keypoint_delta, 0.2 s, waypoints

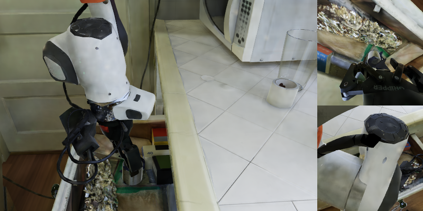R -80 459 439, 9 99 6, -52 0 86, 88. Camera 319, 0 55 83, 100 0 0

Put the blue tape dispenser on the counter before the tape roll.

R504510499504500496499501503
